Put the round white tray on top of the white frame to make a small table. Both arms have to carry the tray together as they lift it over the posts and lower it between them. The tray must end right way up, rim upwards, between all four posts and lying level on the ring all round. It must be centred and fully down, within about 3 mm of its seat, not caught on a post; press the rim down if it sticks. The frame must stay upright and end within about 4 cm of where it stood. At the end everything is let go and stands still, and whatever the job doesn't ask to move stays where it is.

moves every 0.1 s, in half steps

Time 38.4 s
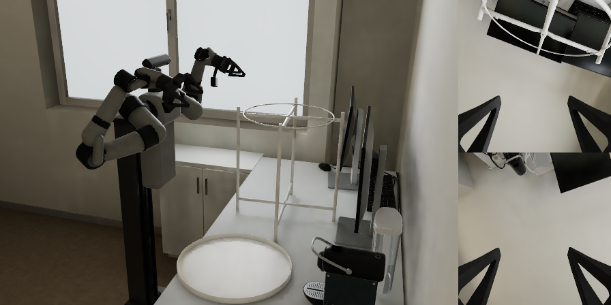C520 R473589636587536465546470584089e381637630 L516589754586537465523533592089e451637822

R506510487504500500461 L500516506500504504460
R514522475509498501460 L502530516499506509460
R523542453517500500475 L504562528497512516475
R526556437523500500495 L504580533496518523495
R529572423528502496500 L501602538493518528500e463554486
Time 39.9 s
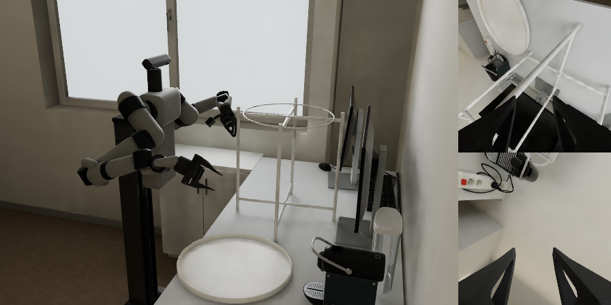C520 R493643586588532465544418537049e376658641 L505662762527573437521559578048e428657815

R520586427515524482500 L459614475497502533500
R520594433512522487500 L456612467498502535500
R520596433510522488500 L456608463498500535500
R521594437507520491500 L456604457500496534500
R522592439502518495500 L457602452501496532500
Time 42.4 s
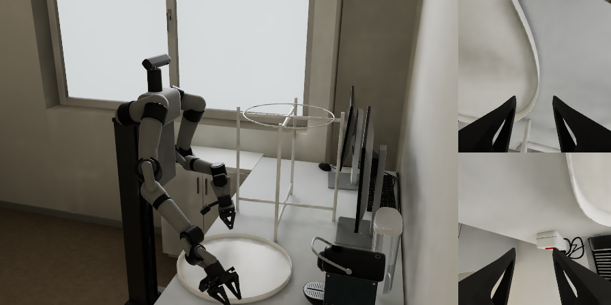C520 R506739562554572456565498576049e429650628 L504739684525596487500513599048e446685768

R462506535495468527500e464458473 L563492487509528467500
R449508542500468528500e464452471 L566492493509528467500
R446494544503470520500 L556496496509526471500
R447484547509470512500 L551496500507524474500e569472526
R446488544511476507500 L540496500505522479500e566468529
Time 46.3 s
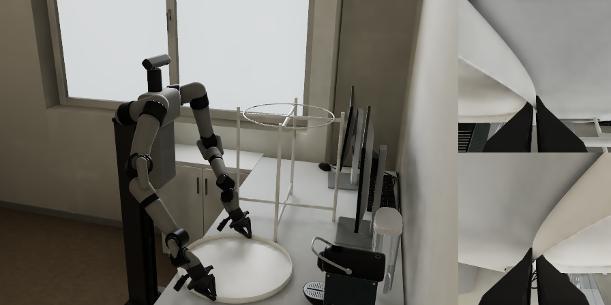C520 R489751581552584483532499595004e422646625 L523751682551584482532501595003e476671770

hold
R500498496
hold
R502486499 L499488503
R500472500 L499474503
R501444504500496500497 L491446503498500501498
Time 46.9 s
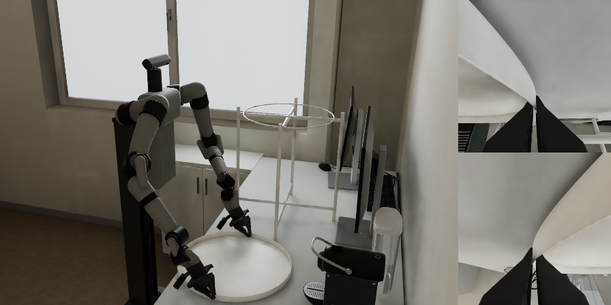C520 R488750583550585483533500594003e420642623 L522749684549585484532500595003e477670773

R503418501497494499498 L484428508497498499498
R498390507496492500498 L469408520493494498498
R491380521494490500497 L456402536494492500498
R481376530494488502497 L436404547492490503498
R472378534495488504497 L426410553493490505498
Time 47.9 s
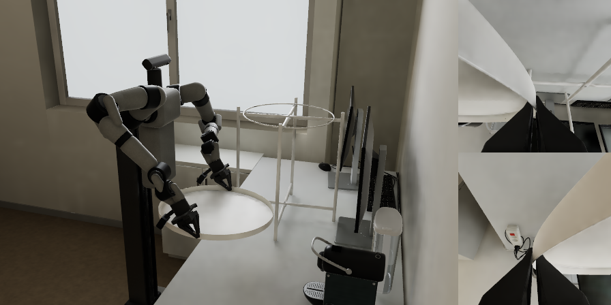C520 R474696595549586482526506596004e395591624 L502700698548586483526505597003e479650799

R474362488499510492497 L508364482497510492498e602326488
R484368487501508491497 L522356479500510489498e592306477
R496368484500508489498e471426549 L534348477501510487498e559310474
R506370481500506487498e479434546 L538348477501510487498
R500384483499506492498 L533358479501508487498
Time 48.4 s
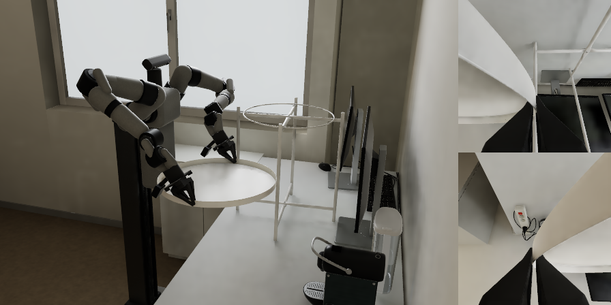C520 R471665593553583480534501594004e386574635 L507667693551584480533502594003e495611794

R503396490504504494497 L522368483501508491498e494388489
R519382487501502491497 L529364487502506489498e487398494
R534380494502500489498 L541358489501504487497
R535386496503500490497 L539366496502500489497
R543390506503498490497 L539372507505500490497
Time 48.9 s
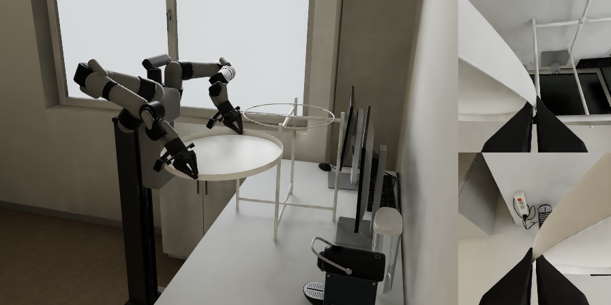C520 R476640593556581482536496593004e383570639 L514635691555582481536497593004e491590793

R551392511503496490497 L544372516505498490497e463424503
R567394526503496490497 L550378533505496490497e453428511
R575396536503494490497 L555382544503494490497
R585406552504492492497 L562398563502492493497
R591418562502490493497 L561414573500492496497
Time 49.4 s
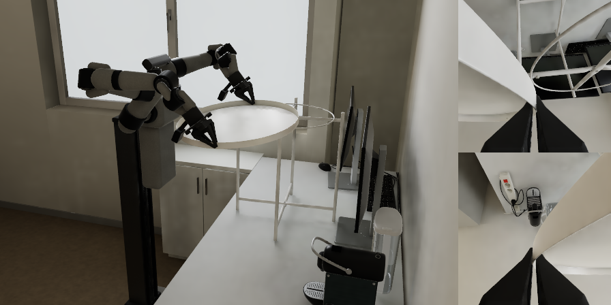C520 R493617602559579486532492594004e389573633 L526608702559579486533492594004e482577797

R597438577500488496497 L561440590501490497497
R597452584501488497497 L560456597499488498497e452486537
R597466590501488497497 L558474604498488501497
R597472594501488497497 L557484607496488501497
R594472599499488498497e621564476 L556494611496486501497
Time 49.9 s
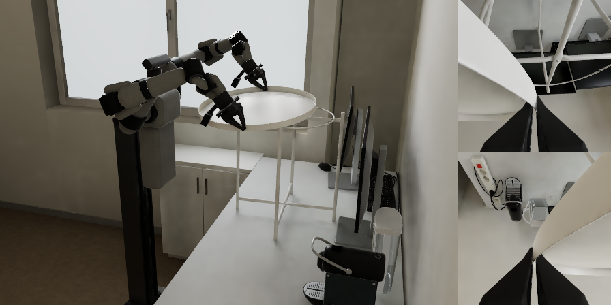C520 R516610623559580491524493597003e410588621 L540601726559580490526493596004e472575805

R594472604497488499498e621546493 L556502611496486501497
R592482605499486498498 L556510616497486503497
R590486610498486501498 L554516617497486503497
R587484609497488499498 L553516615496486501497
R587484609497488499497 L552516617496486501497e489514521
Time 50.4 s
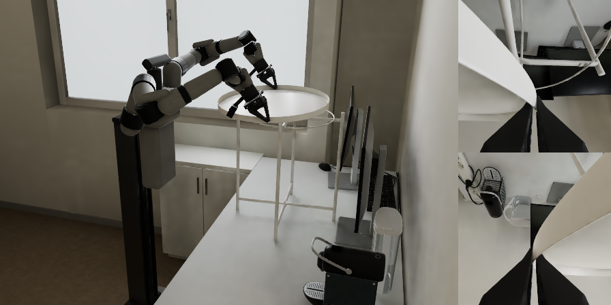C520 R538611648556582494515497599003e438594626 L553605752557582492517497598004e465576811

R584492612498488501497 L549522616497486503497e496514518
R582500612498488501497 L550536618498486505497
R575506604498490501498 L545540609500488506497
R568502596498490501497 L541532598500490504497
R554496582499492498497 L534524579499492503497
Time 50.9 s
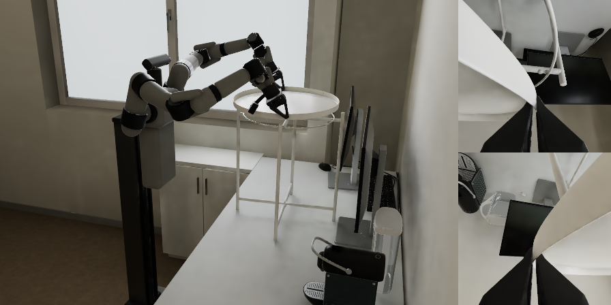C520 R556616672554584496508499600003e460595640 L564613777554584495509499600004e466579814

R545498571499492498498 L529522566499494503497
R535500553 L524518553
R529496545 L521516546498496501497
R518494532501496497498e514486527 L516510530
R513492523e508484521 L511506524
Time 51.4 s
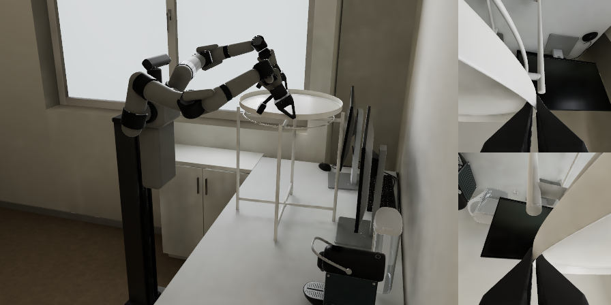C520 R564619682553585496506501600003e467596650 L569618788552585496507501600004e468582814

R507488514 L509498512
R503486508 L505494507
R501486504 L504494505
R501486504 L504494505
R501486504 L504494505
R501486504 L504494505
R501488504 L502494506
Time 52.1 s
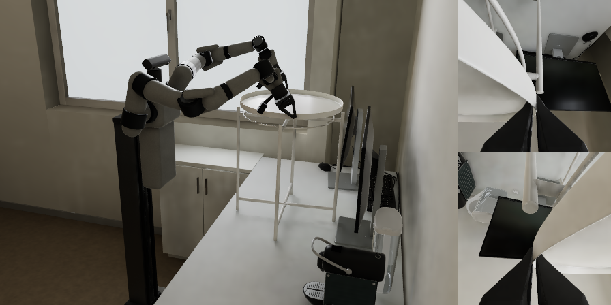C520 R564619683554584496506501600003e467595650 L570618789553585496507501600004e469582814

R501490504 L501496504
R501492502 L501498504
R499496503
hold
hold
R494510500 L492506501
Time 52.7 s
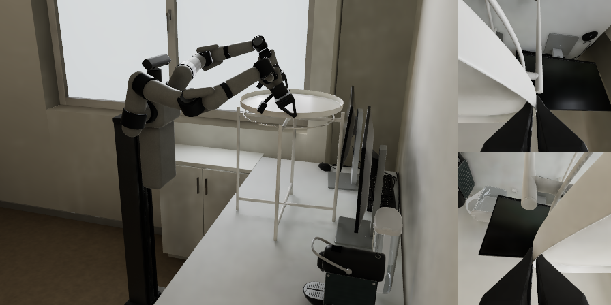C520 R564617684555584497505500600004e467595650 L570617789553585496507501600004e468582814

R487522499 L485514499
R490540495 L489530500
R495548493 L495540498
R499542496 L499536498
R499534496 L499526498
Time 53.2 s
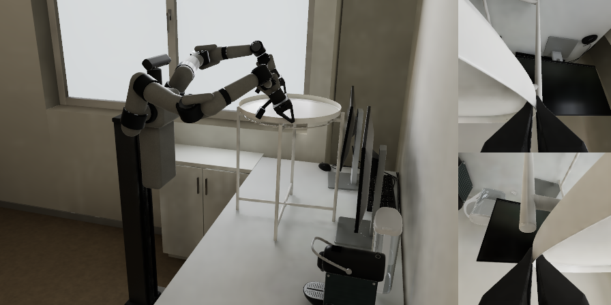C520 R563624684555584497505500600004e466600647 L568623789553585496506501600004e465581815

R499528496 L499520498
R499526496 L499520498
R499526498 L499520498
R499526496 L499518498
R499526496 L499518498
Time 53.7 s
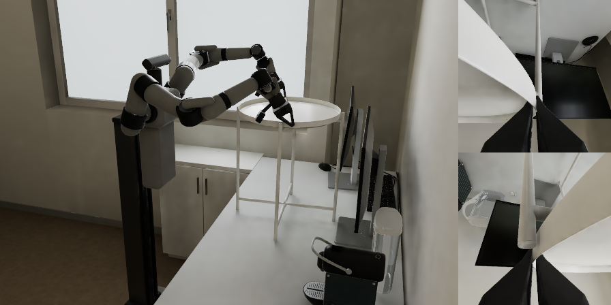C520 R563627684555584498505500600004e466602646 L568627789553585496506501600004e465580815

R499522496 L501514497
R499516496 L501508497
R499514496 L499508498
R499514496 L499508498
R499514496 L499506498
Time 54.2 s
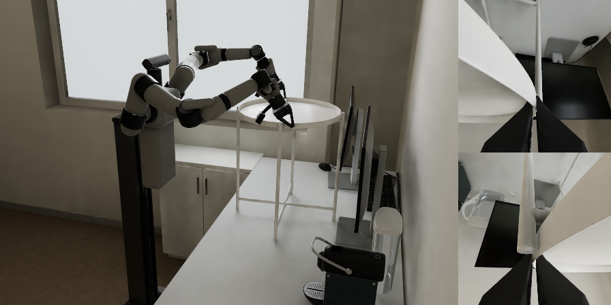C520 R563628684555583498505500600004e466603645 L568628789553585496506501600004e465580815

R499514496 L501508497
R499510498 L499508498
R499508498 L499506498
R499506498 L499506498
R499506496 L499504498
R499506498 L499504498
R499506498 L499504498
R499506498
R499506498500500500524 L500502500502500499524
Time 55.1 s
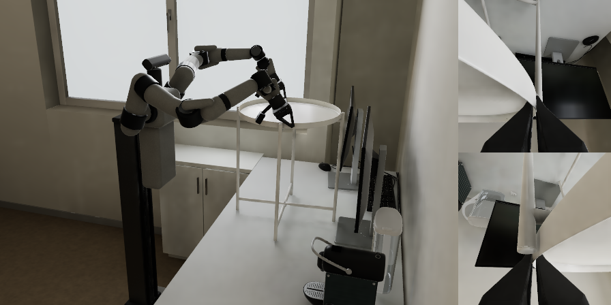C520 R563628684555583497505500600006e466603645 L568628789554584496506500600006e465580815

R499504498500500500524 L500502500502500499524
R500504500503500501518 L497502499501500502518
R498504507
R499502509
R499502509
R499502509
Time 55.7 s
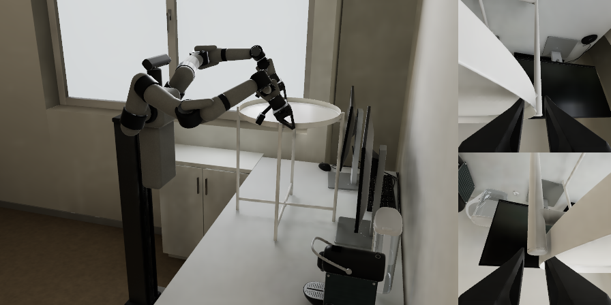C520 R563628682556583496506501600025e465603645 L568628790554584497506499600026e465580815

R496468512503498501520 L496466500498500501518
R492432512503500501520 L492430501498500501518
R476402515499500498529 L479404508499500496528
R461392521496498495519 L464404511499502496520
R473432508497500497510 L473444512501500497511
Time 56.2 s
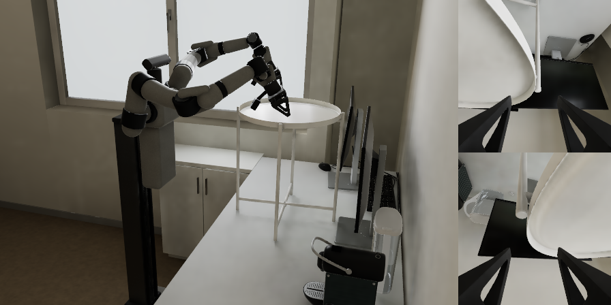C520 R557614687554584500504498600062e463593646 L563612790553585496507500600062e462578815

R492472496 L495474508
R500494496
R500494496
R500492496
R501492497
R499492498
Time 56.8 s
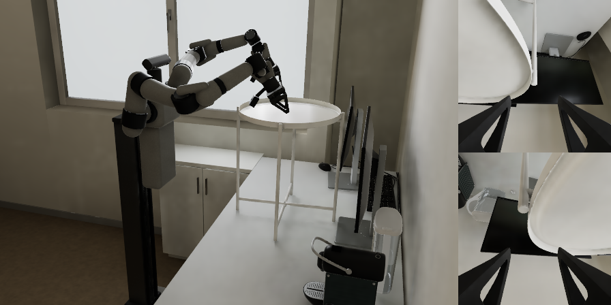C520 R557612686554584499504499600062e463591646 L562610792554584497506499600063e461577815

R500496500
R501496497
hold
hold
hold
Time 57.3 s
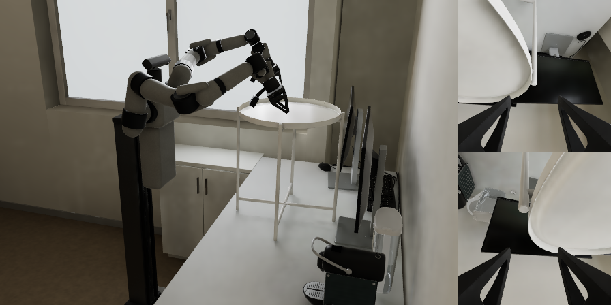C520 R557612686554584498504499600062e462591646 L562610792554584497506500600063e461577815

hold
hold
hold
hold
hold
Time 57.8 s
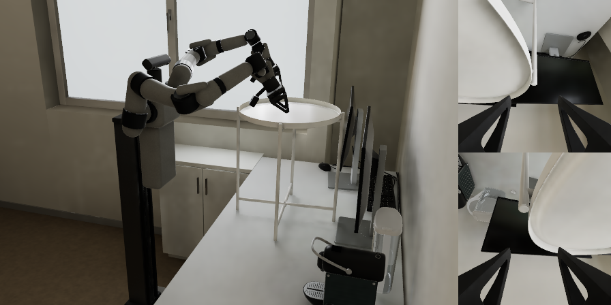C520 R557612686555584498504499600062e462591646 L562610792554584497506500600063e461577815

hold
hold
hold
hold
hold
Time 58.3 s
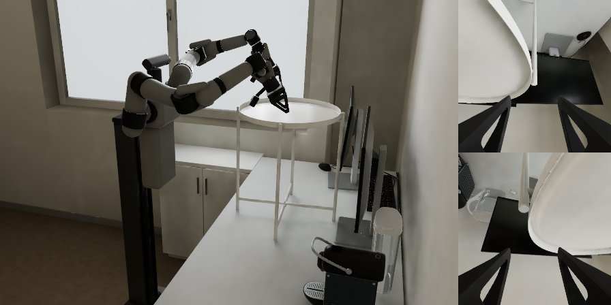C520 R557612686555584498504499600062e462591646 L562610792554584497506500600063e461577815

done
